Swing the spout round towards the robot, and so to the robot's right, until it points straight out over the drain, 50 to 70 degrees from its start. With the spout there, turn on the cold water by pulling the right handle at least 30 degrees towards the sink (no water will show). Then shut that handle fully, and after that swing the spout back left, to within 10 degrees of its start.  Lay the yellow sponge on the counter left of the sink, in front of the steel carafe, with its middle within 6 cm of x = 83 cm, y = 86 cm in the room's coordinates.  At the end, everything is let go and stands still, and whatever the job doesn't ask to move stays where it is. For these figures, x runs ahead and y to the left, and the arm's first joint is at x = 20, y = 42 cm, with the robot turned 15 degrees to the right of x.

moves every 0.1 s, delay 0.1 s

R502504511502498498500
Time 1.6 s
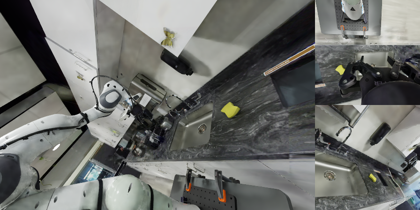C507 R441529406476597503429481568088e385447309

R503507521503496496500
R505512534505494494500
R506515541506492493500
R507517546506491493500
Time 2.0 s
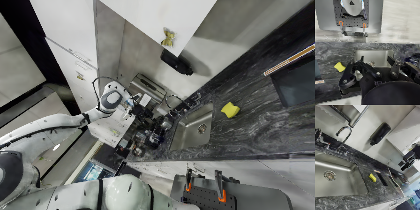C507 R442531411480598505427481565088e387447311

R508518547506491493500
R509517548507491493500
R509515549507491492500
R509514549507491492500
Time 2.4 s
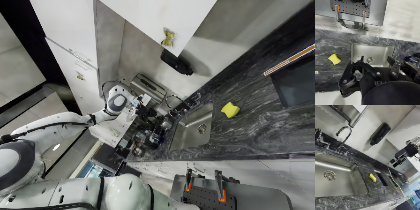C507 R443537424487599510421483559088e390445317

R509513550507491492500
R510513550506490492500
R511513550506490492500
R512513550506490491500
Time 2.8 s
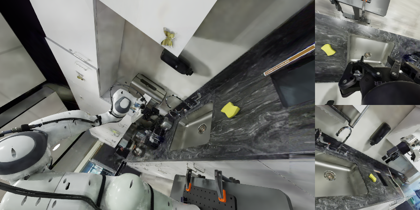C507 R445541437493598517415485551088e394444324

R513514551506490491500
R512514551506491491500
R512514551507491491500
R511514552507491491500
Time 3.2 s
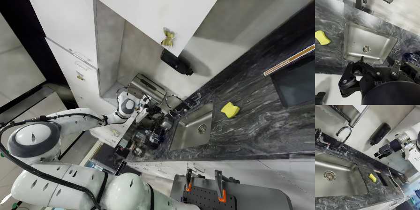C507 R447545450500597523411489544088e399444333

R511514552508492491500
R511514552509492492500
R511513552509493492500
R511513552509494492470
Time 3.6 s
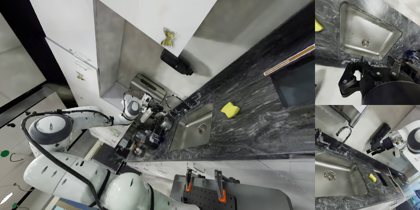C507 R449550463506595532408493538088e404445342

R511513553510494492470
R510513554511495492473
R510513554512496492483
R510513554512497493493
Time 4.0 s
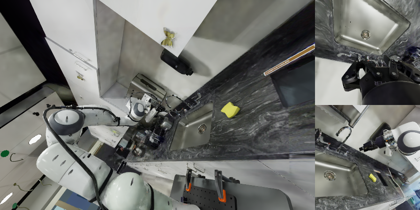C507 R452554476511590542405497532061e408448351

R509513555513498494500
R510512555514499494500
R510512555514500494500
R511512555515501494500
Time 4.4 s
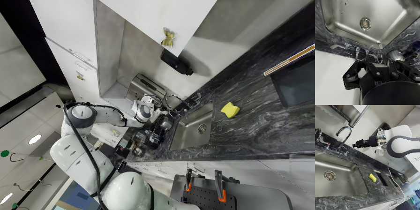C507 R454558490516583553404499529058e413452362

R510511555515501495500
R508508542511501496500
R508507539510501497500
R508504536510501497500
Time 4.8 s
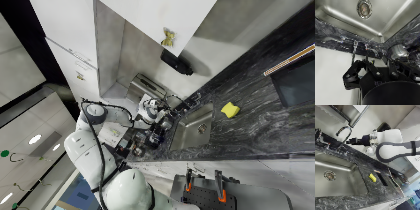C507 R456562502520575563405500530058e415458372

R508502535510501497500
R507502529509501497500
R506502526508501497500
R506501523507501498500
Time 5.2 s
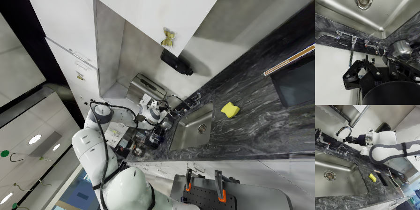C507 R457563509522569569405500530058e416463379

R505500521506501498500
R505500520506501499500
R505499519505501499500
R505499518505501499500
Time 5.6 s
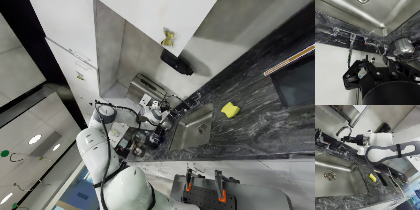C507 R458564513523566572405500530058e416466382

R505499517505501499500
R505499514505501499500
R504499511504502499500
R504498509503502500500
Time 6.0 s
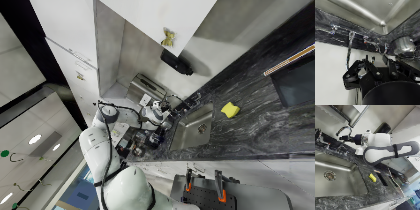C507 R458565516523564574404501530058e416469385

R503497508
R503496507
R503496506
R503497505
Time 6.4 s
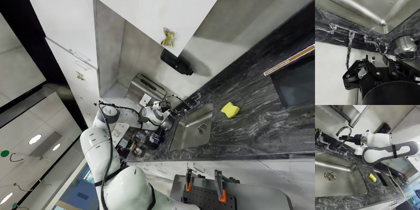C507 R459565517524563574405500530058e416469385

R501499504
R501500502
hold
hold
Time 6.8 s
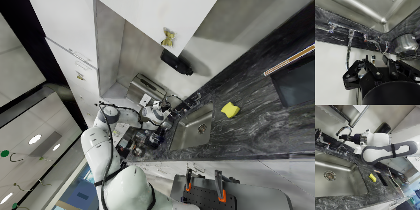C507 R459564518524562575405500531058e416470386

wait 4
R502504510
R505509520
R507513528
R508516531
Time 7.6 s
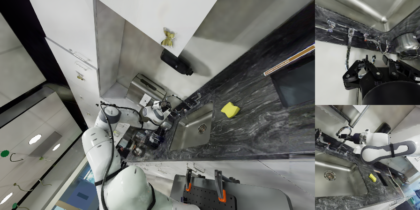C507 R460564520525561575405500531058e416472388

R508515530
R507512525
R506508522
R505506518
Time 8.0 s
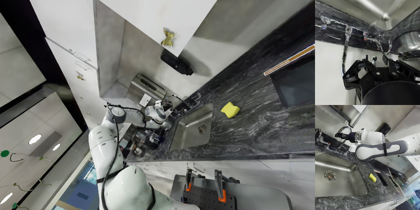C507 R462568527525561575405500531058e417478392

R505504516
R505504514
R504504513
R504504512
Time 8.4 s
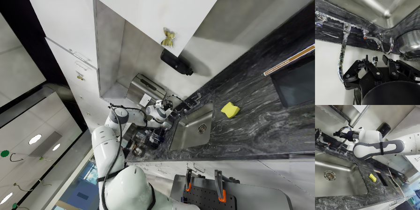C507 R463569531525561576405501531058e418481395

R504505512
R504504509
R503504506
R502503504498500501460
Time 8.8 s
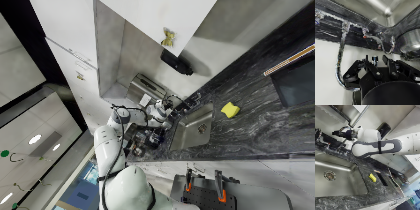C507 R464569534525560576405501531058e418483396

R502503502498500501460
R501503501498500501460
R501503501498500501460
R501502501499500501464
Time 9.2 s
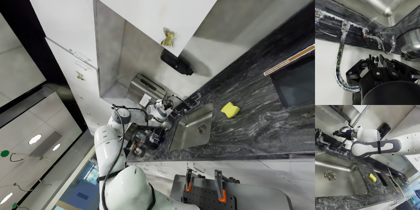C507 R464569535525561575405501531031e418484396

R501501500499500501474
R499501501499499501479
R499501501499499500479
R499501500499499500479
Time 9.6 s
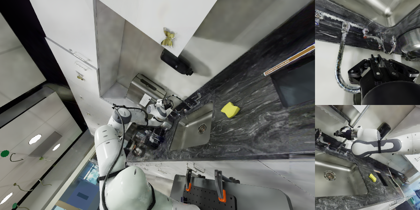C507 R464570535525562575405499532020e419484396

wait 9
R498501492
R497501484498498499490
R496501477498497499490
R495501469497497499490
R495501462496497499490
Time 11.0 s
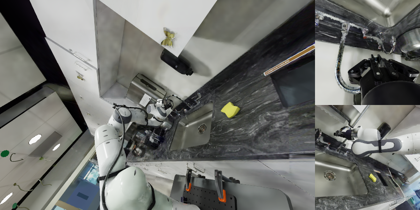C507 R464570534524562575405499531020e420483395

R496501456496497500490
R497501452496497500490
R499501450496497500490
R501501449496498500490
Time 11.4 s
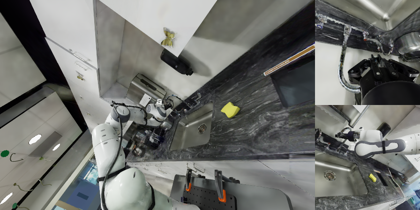C507 R463570529521564574404499529020e423480392

R504501449496498500490
R507501449496498500490
R509500449496498499490
R512500450497499499490
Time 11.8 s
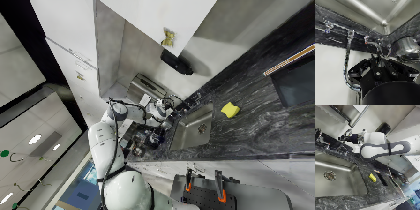C507 R464570522519566573403498526020e426475387

R514500450497499499490
R517500452497499499490
R519500452497499499490
R522500453496500499490
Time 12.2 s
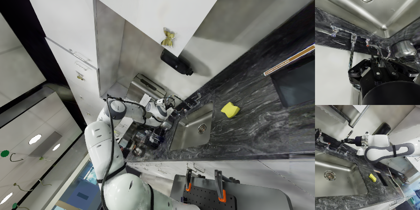C507 R465570515516568572403498523019e430472382

R525500453496500499490
R528500454496501499490
R531499454495501499490
R533499457495501499490
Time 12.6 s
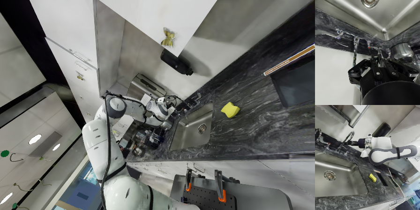C507 R468570508514569571402498521019e435470376

R533499460496502499490
R532499464496502499490
R527499471497503499490
R523499476498503498490
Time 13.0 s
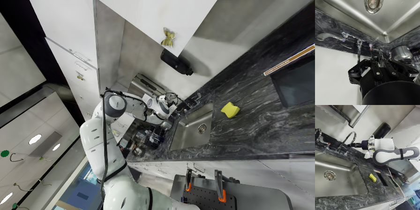C507 R472570502512571569402498519019e440469371

R517498483499504498490
R513498487499504498490
R511498489500504498490
R509498491500505498490
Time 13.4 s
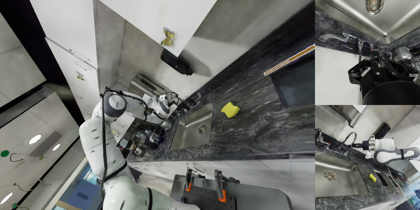C507 R473570501512571569402498518019e441468370

R507498493500505498490
R505498495501505499490
R505498495501505499490
R505498495501504500490
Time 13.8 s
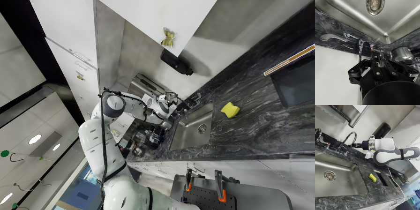C507 R473570502513572568402500519019e439468371

R506498494501504500490
R506498494502503500490
R506498494502503500490
R506498494502503500490
R506498494502503500490
R506498494502503500490
R503499497502503500539
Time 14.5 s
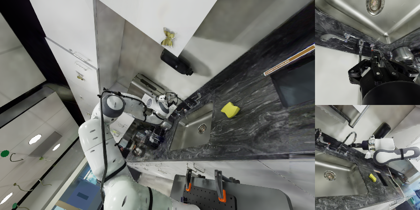C507 R473570502514572568402500520019e438468371

R500499500502503500539
R498500488501503500539
R494501476502503500530
R499505465499501497514
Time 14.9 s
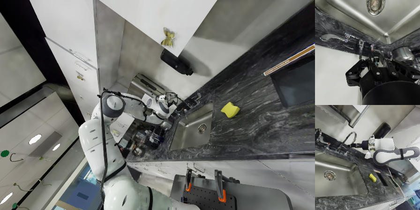C507 R473571501514572568402500520042e438468371

R505508456495498494505
R517509463490494489500
R526508474487490486500
R534509485484488484500
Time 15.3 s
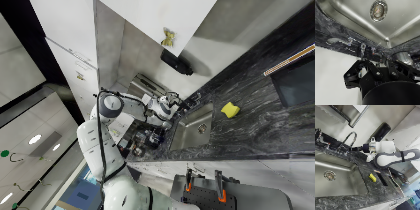C507 R475575495515575565401507516051e438467370

R538509494484487483500
R541511501484486483500
R541515505484486484500
R541519509484486484500
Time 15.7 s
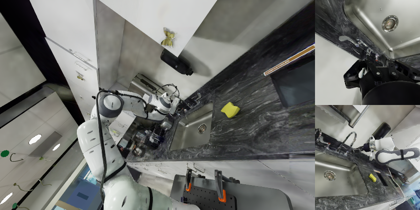C507 R486577492520582553403524500051e439468370

R541520511484486484500
R541520513484485483500
R541520514484485483500
R542520515484485482500
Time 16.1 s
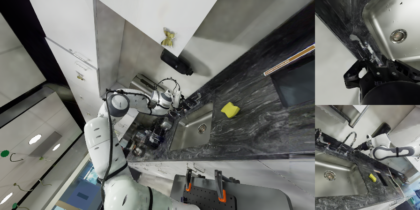C507 R498582493525587542409536480051e443473374

R542519515484485482500
R540518515485486483500
R537516515486487484500
R535516514488489486500
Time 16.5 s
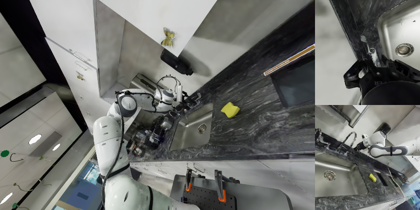C507 R509587495534589531420544460051e445481380

R533516513489490486500
R529519511492492488500
R525522510494493490500
R519525508496496493500
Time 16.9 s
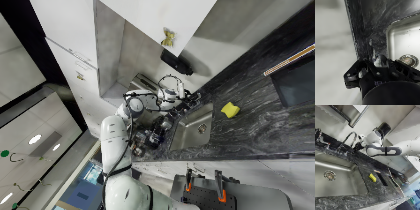C507 R518591497540588524429547447051e446489384

R515526506498497495500
R512525505499498496500
R510521505500499497500
R508517506501499497500
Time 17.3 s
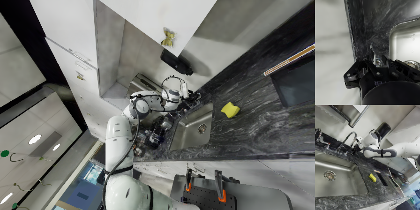C507 R522599497542588522431546444051e448496387

R506510506502499497500
R505508506502499497500
R504507506502499497500
R504508506502499497500
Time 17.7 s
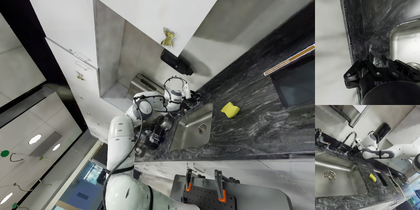C507 R524603497542588521431546444051e449499388

R504509506502498497500
R504509506502498497500
R503508507502498497500
R502505507503499497500
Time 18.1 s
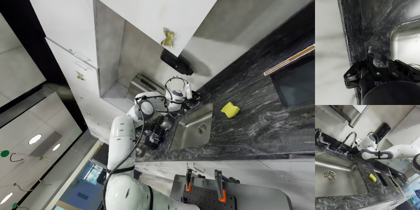C507 R525606496542589521431546444051e449501388

R501502507503499497500
R501500507503499497500
R500499507503499497500
R500499507503499497460
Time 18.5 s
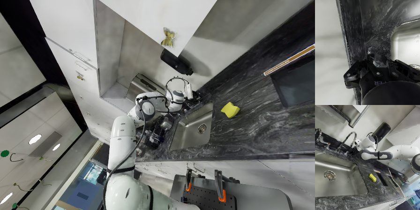C507 R525607496542588521431546444051e450502389

R500499507502499497460
R499500505502499497460
R499500503502500498461
R500500501501501499471
